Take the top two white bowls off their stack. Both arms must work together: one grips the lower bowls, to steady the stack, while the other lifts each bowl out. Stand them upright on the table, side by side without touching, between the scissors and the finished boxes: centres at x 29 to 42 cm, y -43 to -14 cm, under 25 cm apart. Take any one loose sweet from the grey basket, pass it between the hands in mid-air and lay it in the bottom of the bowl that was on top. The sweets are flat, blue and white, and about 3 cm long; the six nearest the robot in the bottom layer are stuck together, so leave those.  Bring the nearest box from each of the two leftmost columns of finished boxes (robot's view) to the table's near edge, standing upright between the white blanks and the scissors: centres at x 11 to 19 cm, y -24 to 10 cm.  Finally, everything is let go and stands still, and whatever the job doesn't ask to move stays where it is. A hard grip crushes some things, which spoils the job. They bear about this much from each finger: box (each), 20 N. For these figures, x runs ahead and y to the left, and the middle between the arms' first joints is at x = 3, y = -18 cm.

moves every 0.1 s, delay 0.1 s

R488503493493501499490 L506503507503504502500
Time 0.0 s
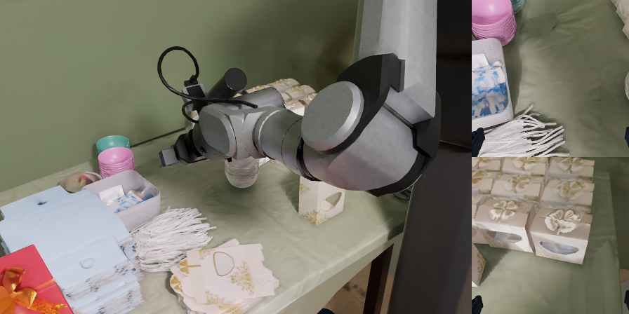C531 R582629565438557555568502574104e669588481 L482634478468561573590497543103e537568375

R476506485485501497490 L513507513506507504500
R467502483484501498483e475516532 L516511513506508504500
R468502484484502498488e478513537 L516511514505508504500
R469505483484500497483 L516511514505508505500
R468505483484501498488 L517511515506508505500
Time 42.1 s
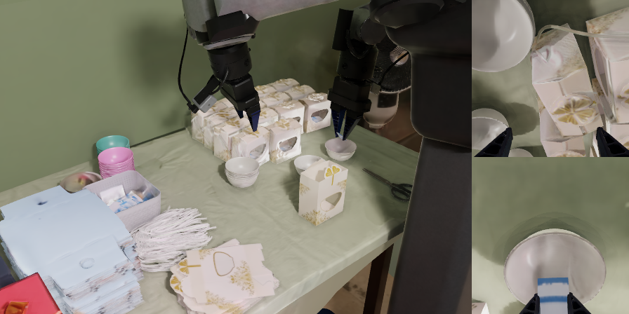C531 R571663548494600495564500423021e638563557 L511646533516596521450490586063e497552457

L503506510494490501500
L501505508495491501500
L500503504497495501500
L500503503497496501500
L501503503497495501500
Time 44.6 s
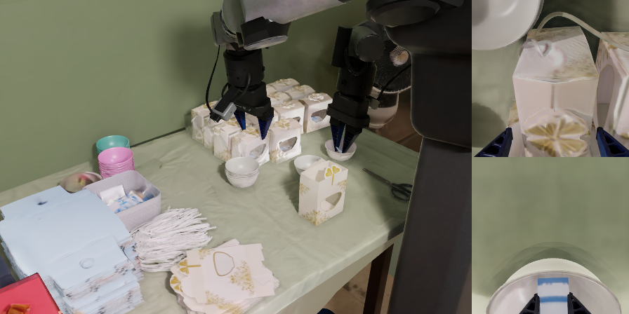C531 R572674548493600495563500423021e635568553 L515658541509599510427499569063e513558474

L503513499
L502507500
L501502500
R501500500500500500514 L500500500500500499495
R501500500500500500511 L500500500500500499495
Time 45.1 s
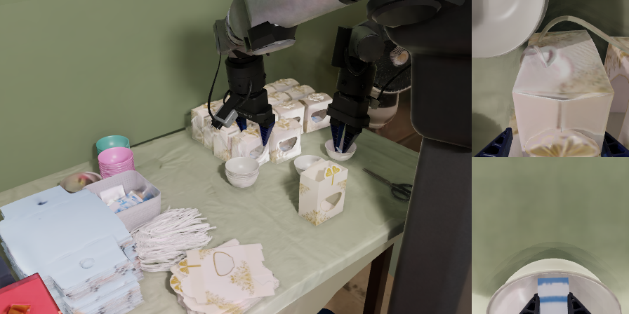C531 R572674548493600495563500423023e635568553 L516661541509599510427500568062e516561475

R500500500500500500506 L500500500500499500492
L501500500500500500492
L500500500500500500492
L499500500500499500492
L500500500500500500492
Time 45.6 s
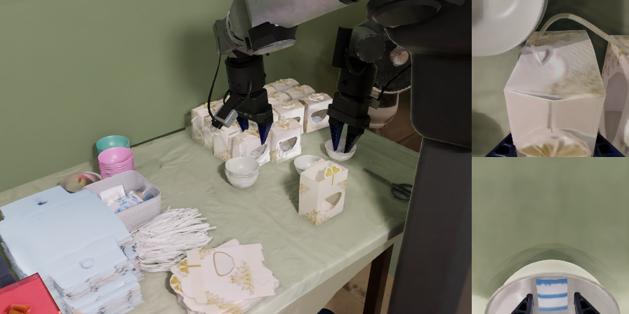C531 R572674548494600495563500423032e636568553 L516661541509599510427500568049e516561475

L500500500500500500492
L500500500500500500493
L500500500500500500495
L500500500500500500495
R500482501 L500491500500500500506
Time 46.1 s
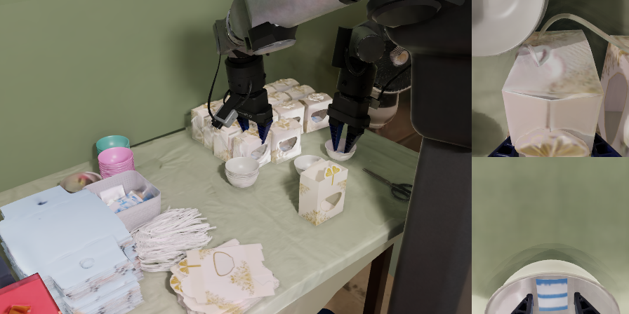C531 R572674548494600495563500423032e636568554 L516661541509599510427500568047e515560474

R500464501 L500482500
R491454504501500500509 L502470500
R487453504501499498509e497486509 L505463498
R480452509503499497525e485487506 L505460498
R475452512505500496521 L506460498
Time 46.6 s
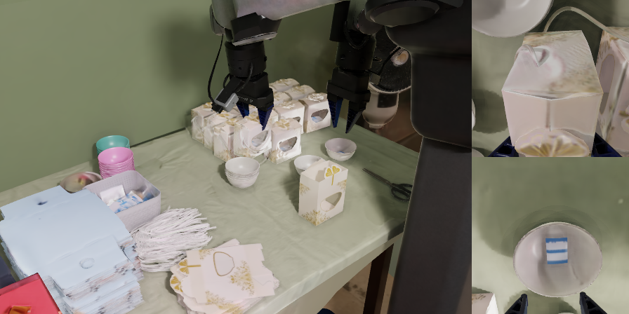C531 R570655550498600497563499423044e636561558 L516649539509599510426500567047e507555470

R481470506503500498511 L504476500
R492490502 L503492501
hold
hold
hold
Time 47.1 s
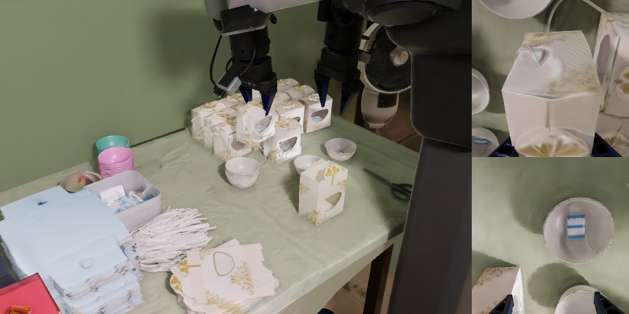C531 R565645552500600500563500423060e630557559 L518641539510599511427500568047e503551467

hold
L497500485
L494500470500501500500
L494502464
L500501480
R495501499 L500500481500502499500
R490501499499500501500 L497499472
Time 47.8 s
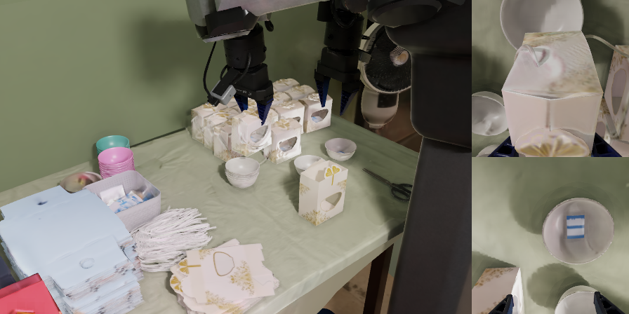C531 R565646552501600500563500422060e630557559 L515641526510599510428500569047e496550456

R487500500499500502500 L493500465500502500500
R492499502 L499500481
R492499500499500501500 L500500481
R489500500499499502500 L497499473
R486500501 L494500465500502500500
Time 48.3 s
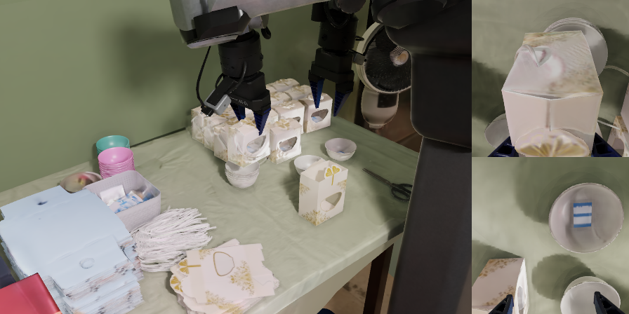C531 R560646552499600498563500422060e627558558 L512641512510599510429500571047e491548444

R492500501 L499499481
R491499501499500501500 L501500481
R489500501499501502500 L502499473
R487499501499501502500 L500501464500502500500
R492499500 L502500481
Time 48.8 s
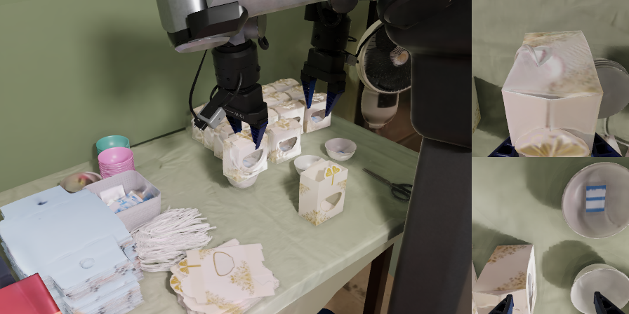C531 R555646552496600497563500422060e624558557 L510641497509599509431500572047e488545431

R491499501 L505500481
R489500501499500502500 L508500473
R487500500 L509502464500502499500
R493500501 L507501480
R492499500499500501500 L510502481
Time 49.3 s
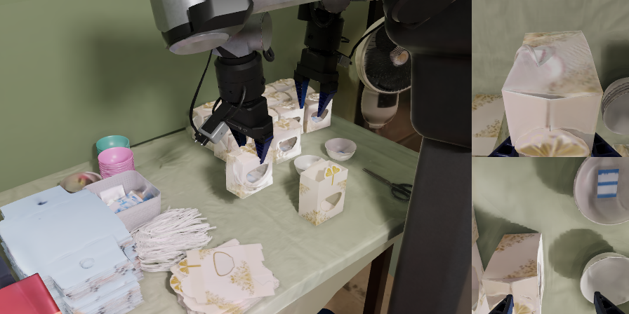C531 R550647552495600495563500422060e620559556 L512641484510599510432500574047e488541419

R489500501499500502500 L515502475
R486500501 L519503467499502499500
R492500501 L513502481
R492499501499500501500 L515502483
R489499500499500502500 L520502478
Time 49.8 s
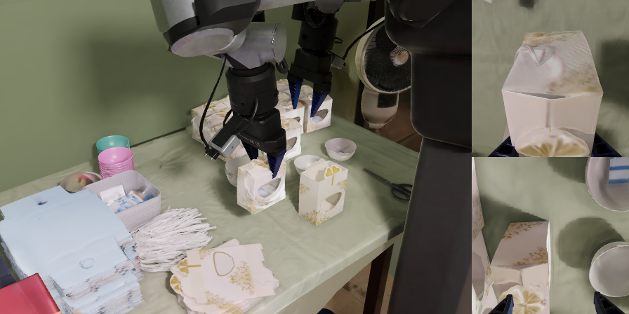C531 R546647552493600494563499422060e617559554 L518642472510599509434500575047e489539412

R486499500 L526503471500501499500
R492500501 L517502483
R492501501499500501500 L517505483500501499500
R490503501 L519508479500502500500
R489504501 L524509474
